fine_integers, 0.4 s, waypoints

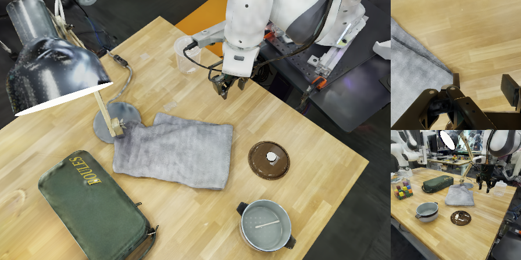R 414 23 123, 0 0 -100, -100 6 0, 55. Camera 768 338 786, -26 -37 -89, -82 58 0
41386,2300,12250,-21536,22857,5,5497

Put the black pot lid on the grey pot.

41682,16648,9028,-24558,19553,-75,5439
